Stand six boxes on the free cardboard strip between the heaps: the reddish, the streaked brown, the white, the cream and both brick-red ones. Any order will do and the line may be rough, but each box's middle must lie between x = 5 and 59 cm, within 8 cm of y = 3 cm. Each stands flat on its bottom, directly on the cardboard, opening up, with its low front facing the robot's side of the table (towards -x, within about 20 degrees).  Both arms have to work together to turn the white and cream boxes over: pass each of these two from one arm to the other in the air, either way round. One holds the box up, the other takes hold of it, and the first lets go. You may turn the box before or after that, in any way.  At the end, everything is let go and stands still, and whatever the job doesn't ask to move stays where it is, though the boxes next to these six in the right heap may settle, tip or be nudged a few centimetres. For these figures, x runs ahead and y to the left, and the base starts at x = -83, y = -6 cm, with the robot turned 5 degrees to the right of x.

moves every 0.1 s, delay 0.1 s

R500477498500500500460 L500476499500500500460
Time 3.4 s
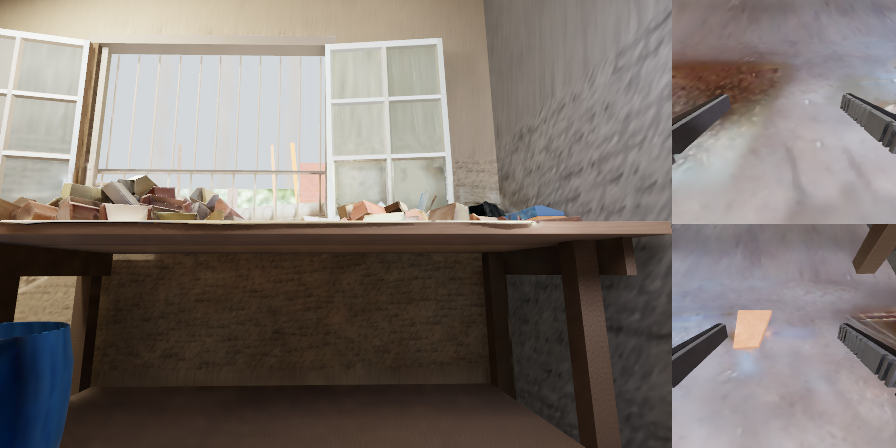C491 R600687389501568574600499500092e603645262 L404696379500564576600500500092e399648249 E500491

R496455495500499500460 L502454497499500500460
R496446496500499500460 L502446498500500500460
R497447495500500500465 L502446498500500500465
R497447495500500500478 L502446498499500500478
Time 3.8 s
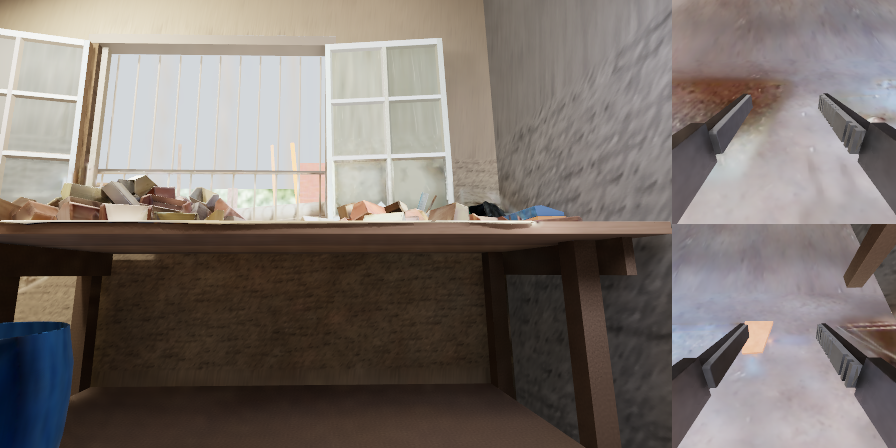C491 R600666387501567574600499499044e604644267 L404674378500564577600500500043e397647253 E500491

R496447495500499501491 L502445498499501500491
R496446496 L501445498
R497446496 L501445498
R497446496 L502445499
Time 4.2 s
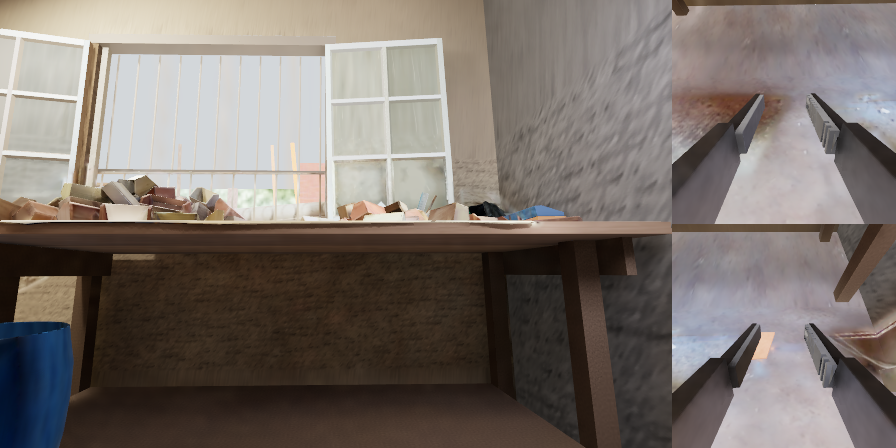C491 R600643385501568574600500499036e605639279 L404650377500565576600500500034e395645266 E500491

R496446496 L502444499
R496446495 L502443499
R497446495 L501443499
R497446496 L501444499
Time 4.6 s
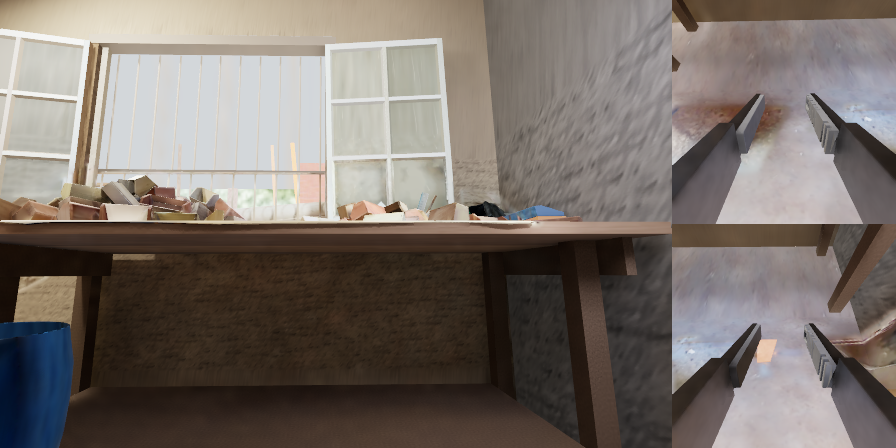C491 R600619383500568574600500499036e606628295 L404626377500565576600500499034e396636286 E500491

R497445496 L502444499
R497445496501500500500 L502443499
R497447495 L501442500
R497446496 L502442499
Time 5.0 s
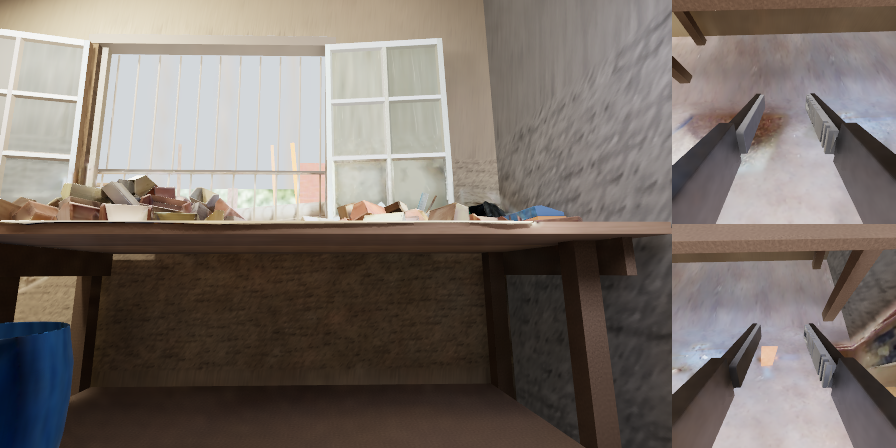C491 R600593381501567575600501498036e604609311 L404599376501565576600501499034e397616308 E500491

R497445496 L502442499
R497449496505499499500 L501442499
R497467497500499499500e446473509 L501465499e507465512
R494473497502499501500e466476502 L501466499
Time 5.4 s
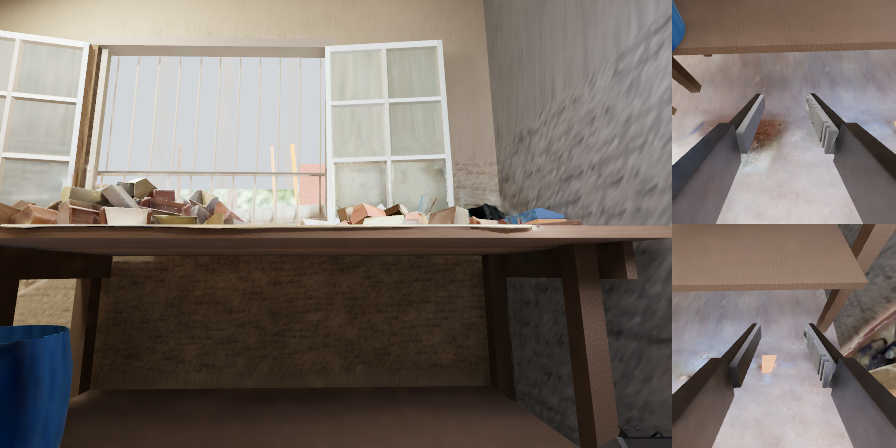C491 R601575380501564577600500499036e600594318 L405580375500564576600500500034e401599317 E500491

R494476498500499501500 L501476499
R497487499495499500500 L501489500
R497476498500499500500 L501477499
R497475498499499499500 L500476499
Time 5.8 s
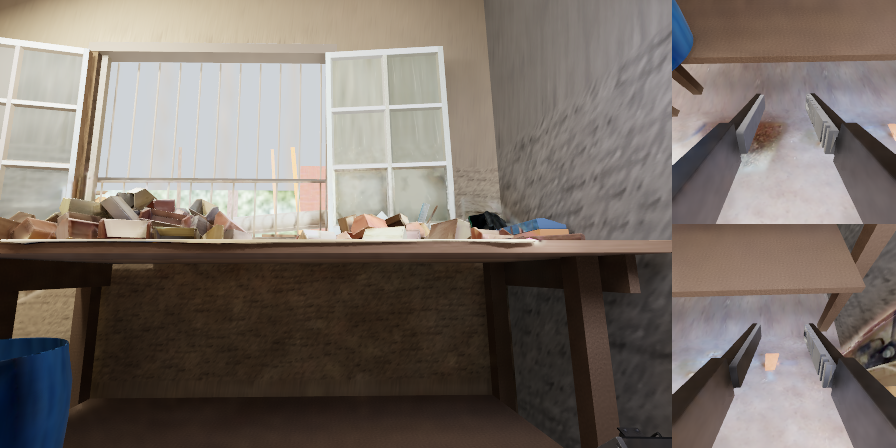C491 R600577380501565576600501498036e594595319 L405582376501565576600500499034e401600319 E500491

R497470497503499499500 L501464499
R497476498500499500500 L501476498
R496488499495499500500 L501489500
R497477498501499500500 L500476499
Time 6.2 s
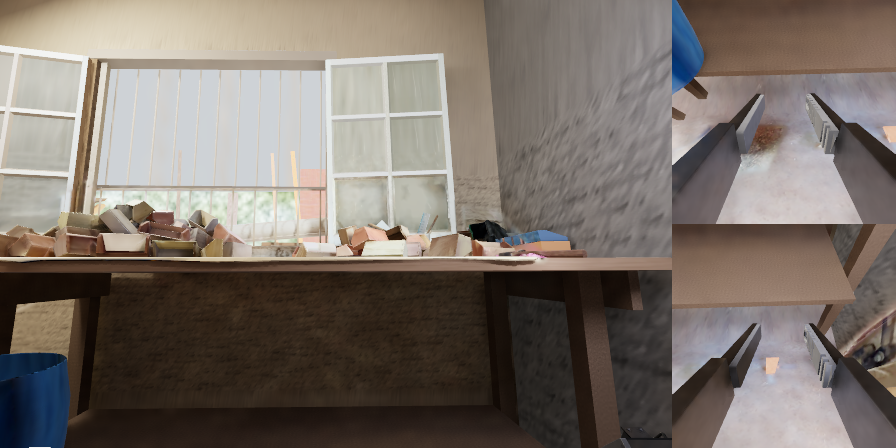C491 R599577379501566575600501498036e593594319 L404582376501564577600500499034e400597320 E500491

R497476498499499499500 L500476499
R497470497502499499500 L501464499
R497475498500499500500 L501476499
R497488499496499500500 L501489500
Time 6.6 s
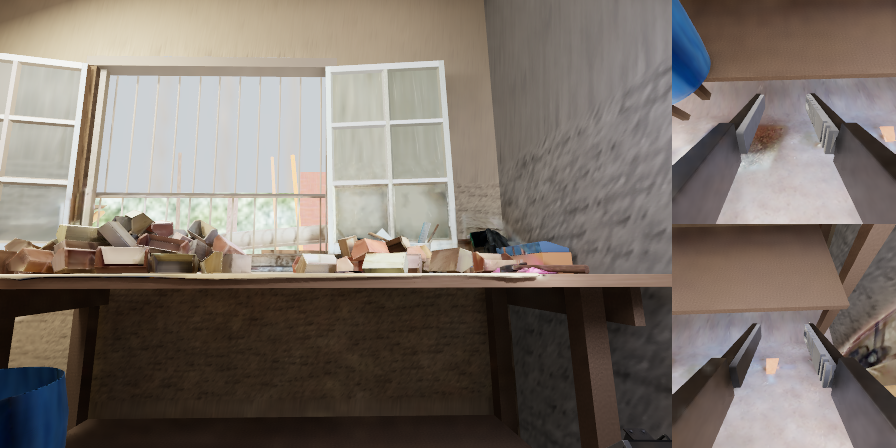C491 R599578380501564577600501499036e593597320 L404581375500564577600500499034e401600320 E500491

R497477498501499500500 L501477498
R497476498499499499500 L501476499
R497469498502499499500 L501464500
R497475498499499500500 L500476499
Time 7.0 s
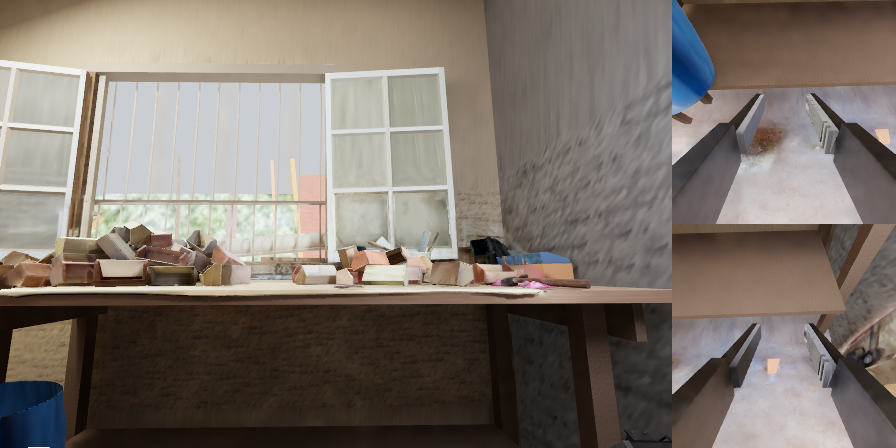C491 R601581378500563577600501500036e596601319 L406585370499565576600501501034e404604315 E500491

R497488498495499500500 L501488500
R497476498501499499500 L501476499
R497475498499499499500 L501476499
R497470497502499500500 L501464499
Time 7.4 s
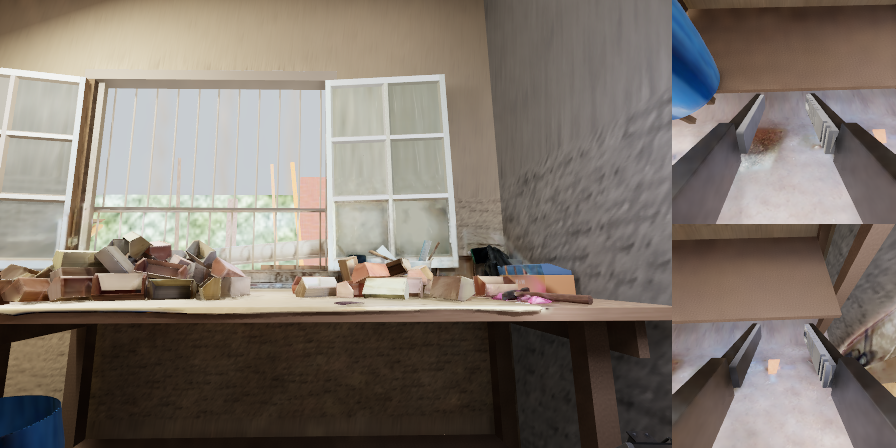C491 R600578379500564577600501499036e594596321 L405580374500564577600500500034e402599319 E500491

R498475498500499500500 L500477498
R497488499495499499500 L501490499
R497477498501499499500 L501476499
R497476498499499500500 L501476499
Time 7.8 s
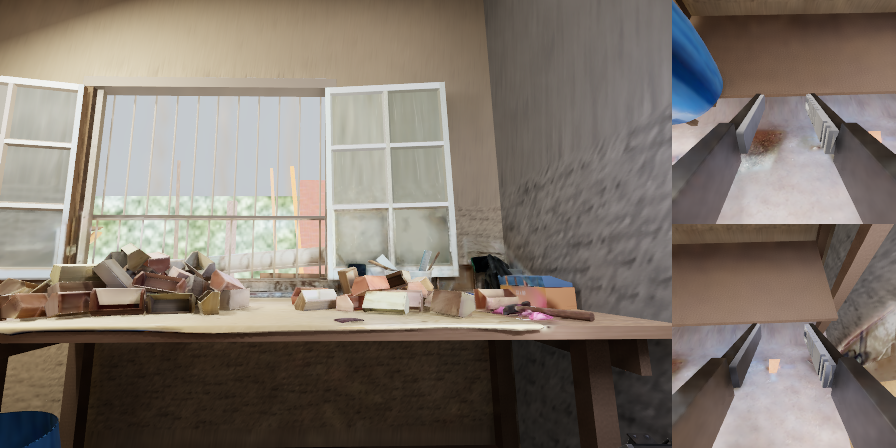C491 R598575376502564577600501498036e592593319 L403578374501565576600500499034e399596320 E500491

R497470498502499500500 L501465499
R497476498500499500500 L500476499
R497487498496499499500 L501489500
R497477498501499499500 L501477499
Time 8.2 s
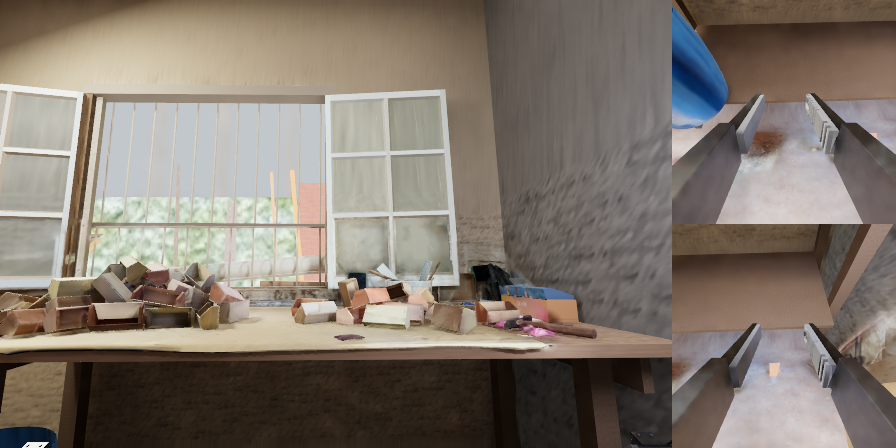C492 R594581377501565576600501498036e588599320 L400584374501564577600500499034e396599321 E500491

R497476498499499500500 L501476499
R497470498502499500500 L501464499
R497476498500499499500 L500476499e495474500
R497488498496499499500 L501489500e493489494
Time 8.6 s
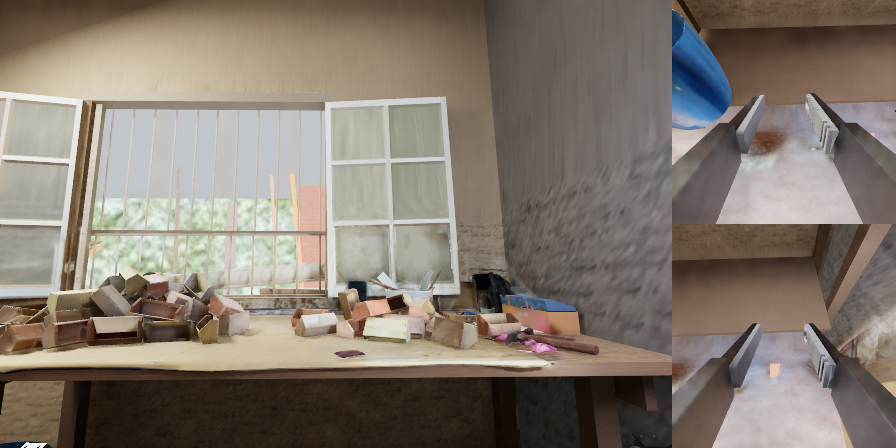C491 R600575375501563578600501498036e595595319 L406577373501564577600500500034e402595320 E500491

R498476498501499500500 L501475499
R497475498499499500500 L501476499
R497469498502499500500 L501464499
R497476498500499499500 L500476499
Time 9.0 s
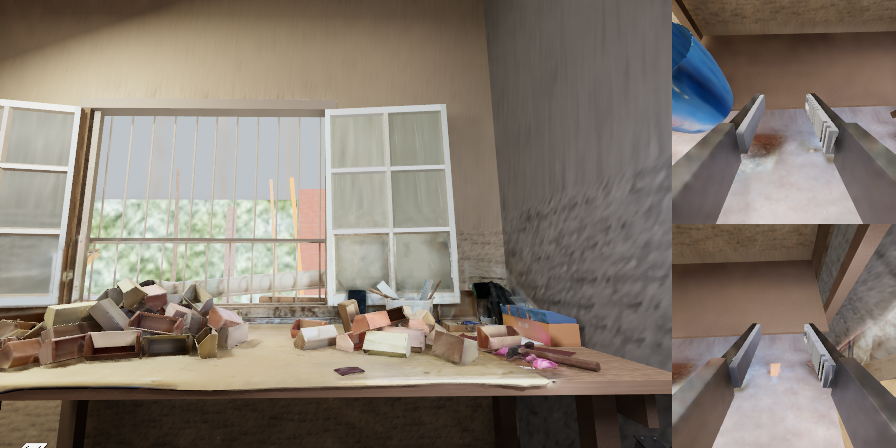C490 R594576373500563578600501499036e589596318 L400578370500565576600501500034e395596318 E500491

R497488498495499499500 L501489500
R497476498501499500500 L500477499
R497475498499499500500 L501476499
R497470498502499500500 L501464499
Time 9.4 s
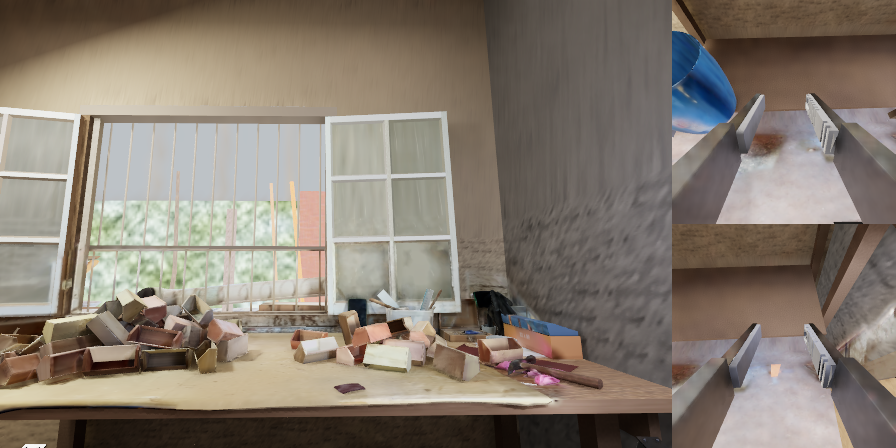C491 R594580371502564577600501497036e588598316 L400581371501564577600500498034e394599319 E500491

R497476498500499499500 L500476499
R497488498496499499500 L501489500
R498477498501499500500 L501476499
R498475498499499500500 L501476499
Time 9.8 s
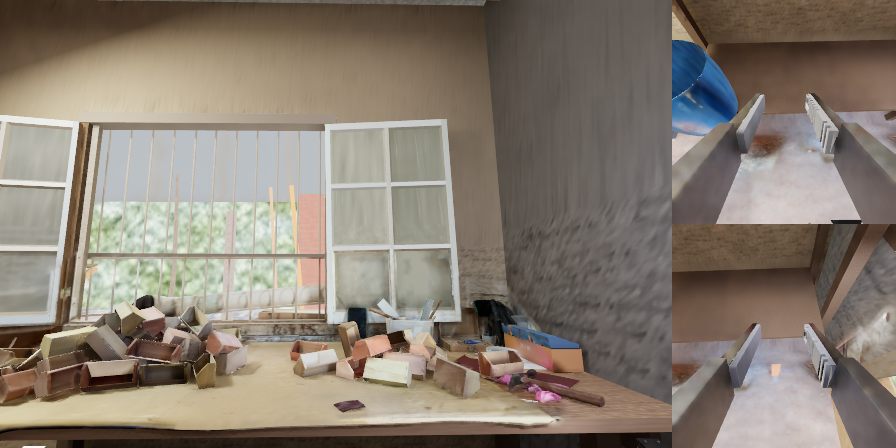C491 R597579373500563577600501498036e592597320 L403580372500565576600500500034e398598320 E500491

R497469498502499499500 L500465499e495464503
R497476498499499499500 L500476498e494474499
R497488498495499499500 L500489500
R497476498501499500500 L501476499
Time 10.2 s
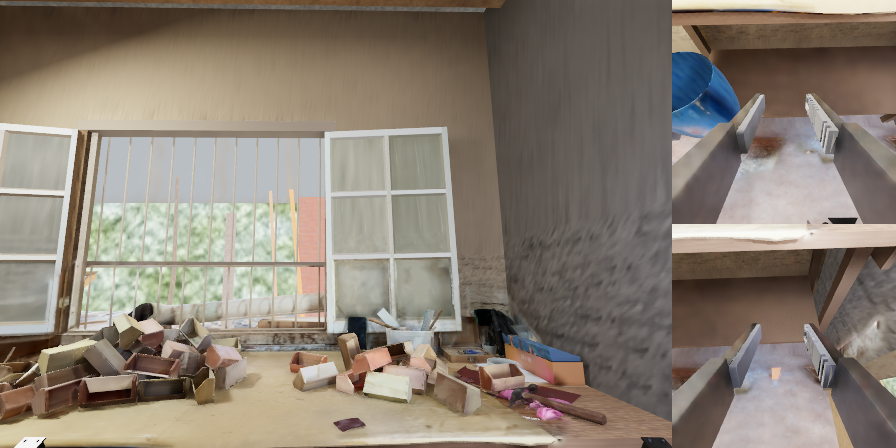C491 R597578378500564577600501499036e593595325 L403578376500564577600500500034e398594325 E500491

R497475498499499500500 L501476499
R497470498502499500500 L501464499
R497476498499499499500 L500476499
R497487498495499499500 L501489500
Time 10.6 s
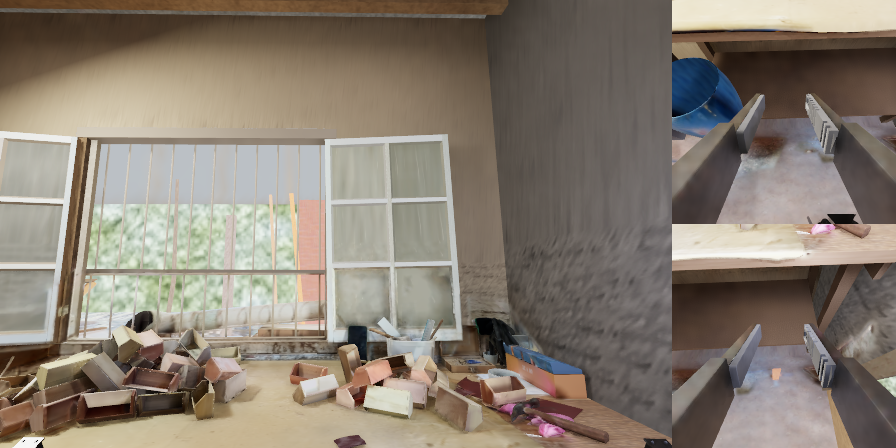C492 R598578372501562578600501498036e593598319 L404578372501564577600500499034e398596321 E500491

R498476498501499500500 L501476499
R497475498499499500500 L501476499
R497470498502499499500 L501465499
R497476498500499499500 L500476499e494474500
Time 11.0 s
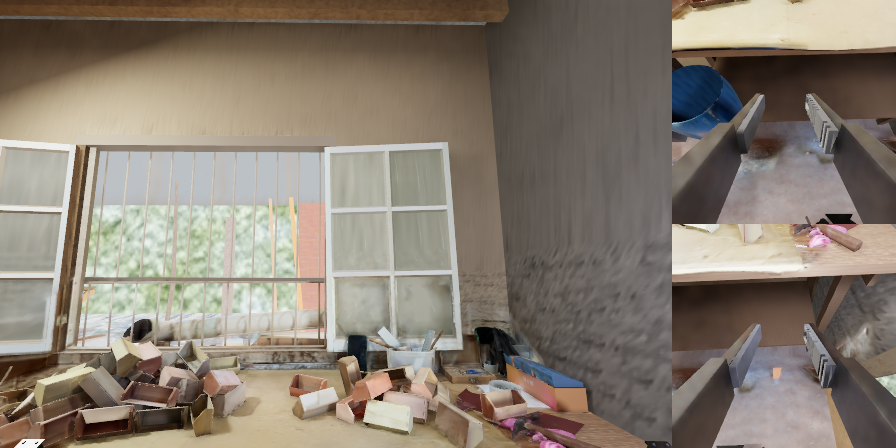C491 R600576374501562578600501498036e594595322 L405575374500565576600500499034e399594324 E500491

R497487498495499500500 L501489500e491488494
R497476498501499500500 L500476498
R497475498499499499500 L500476499
R497471498502499499500 L501465499
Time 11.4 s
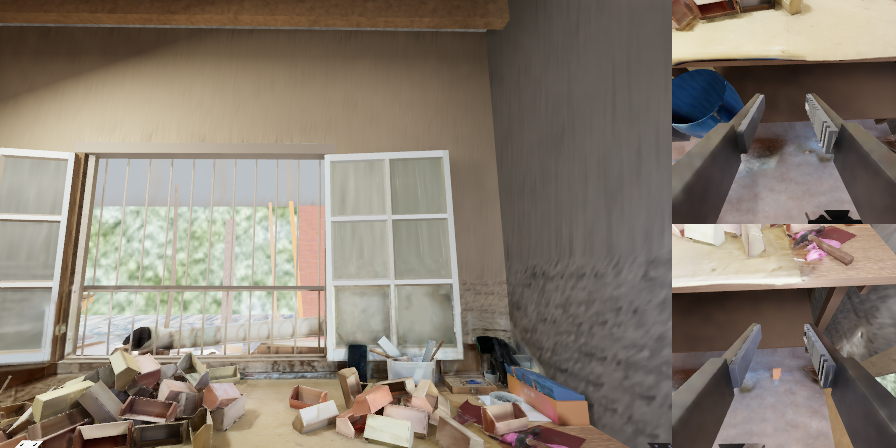C491 R599577368501563578600501497036e593596317 L405576370501564577600500499034e397594319 E500491

R498476498500499500500 L500476499
R497487498496499499500 L501489500
R497496499496499499500
R497499499
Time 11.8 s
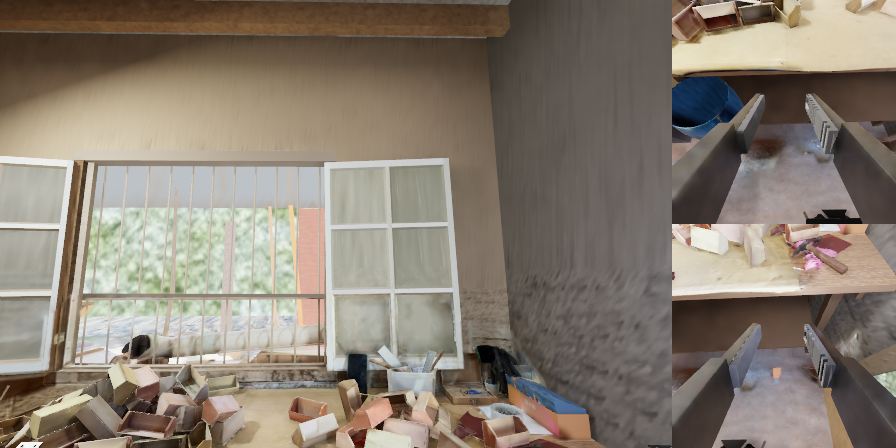C492 R597579372502564576600501497036e591597322 L404578375501564576600500498034e395596324 E500491

R497500499
R497500500
R498500500
R498501500
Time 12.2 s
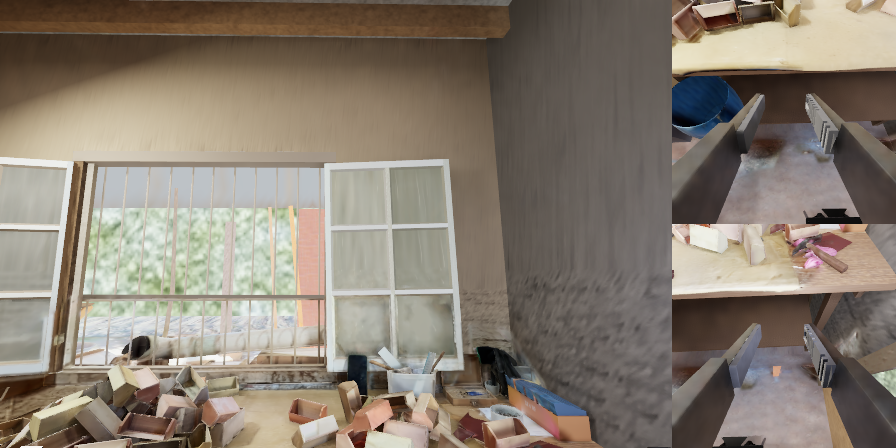C492 R597580372502565576600501497036e591597322 L404580375501565576600500498034e395597324 E500491

hold
hold
hold
E457759
E457759
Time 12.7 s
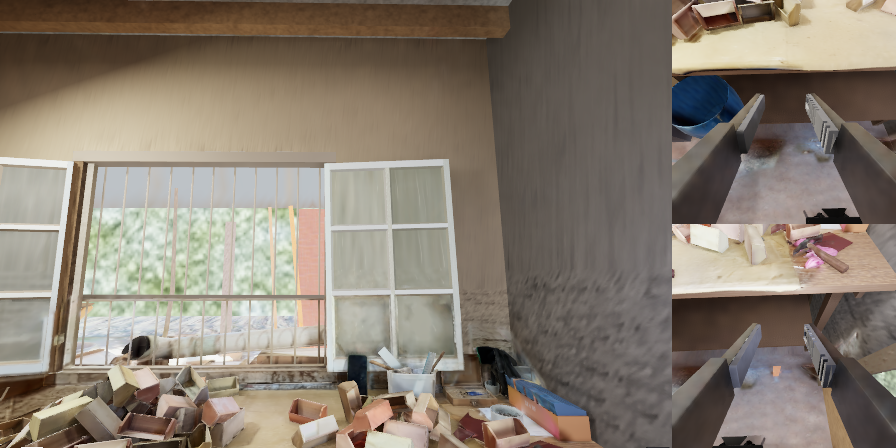C492 R597580372502565576600501497036e591597322 L404580375501565576600500498034e395597324 E497509

E483715
E499645
E500573
E499519
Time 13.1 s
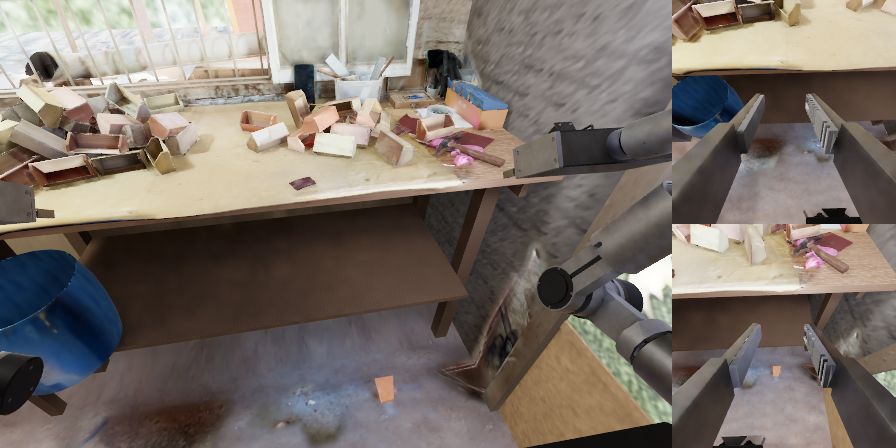C540 R576571370489565575599501513036e579588320 L385571342489565575599500515034e385588290 E492540

hold
hold
B504502502
B509504503
B513506503
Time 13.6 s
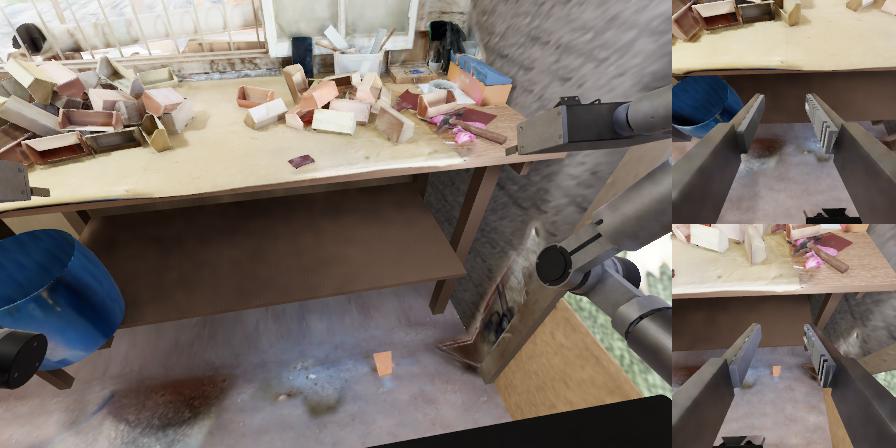C543 R576570371489565575599501514036e578587320 L385570341489565575599500515034e384587291 E491543

B516508503
B516509503
B516509503
B516509503
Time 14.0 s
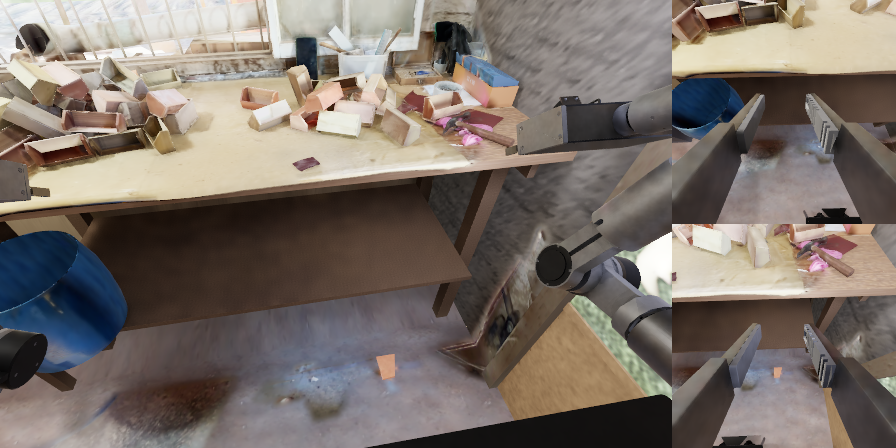C542 R579571373490565575599501512036e581588322 L387571346490565575599500513034e386588295 E491543

B516508503
B517508504
B517508503
B517508503
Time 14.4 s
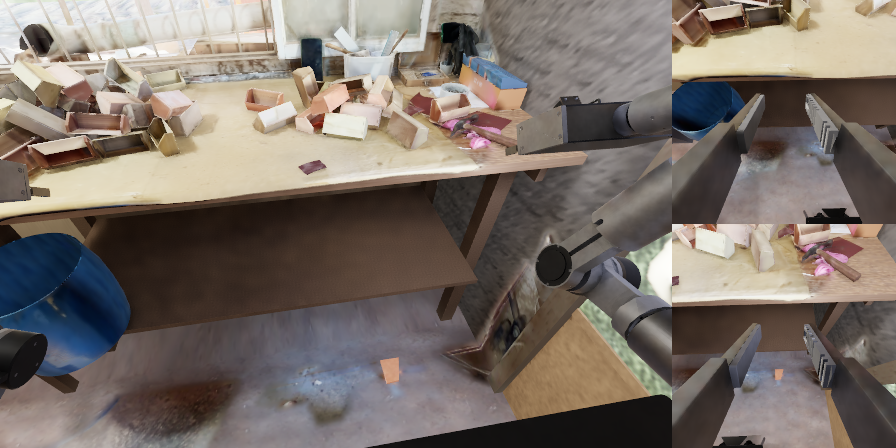C543 R576571376490565575599501513036e578588326 L385571348489565575599500514034e384588297 E491543

B516508503
B516509503
B516509503
B516509503
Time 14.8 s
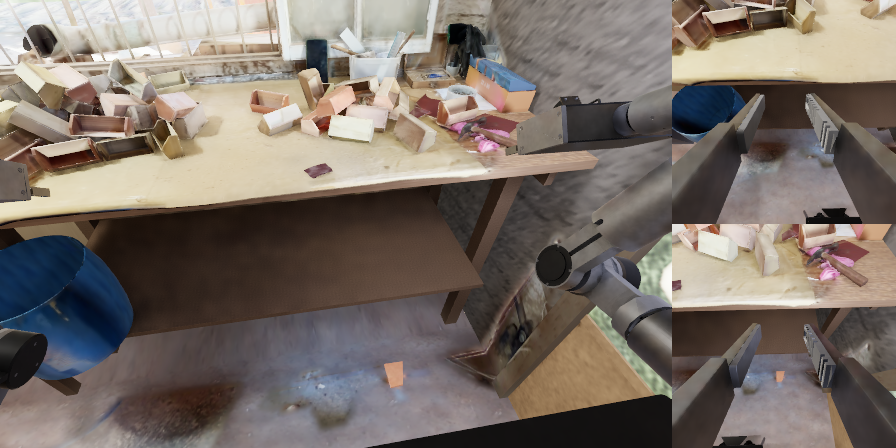C542 R575565375490565575599501513036e577582324 L384565347489565575599500514034e383582296 E491543

B517508503
B517508504
B517508504
B517508503
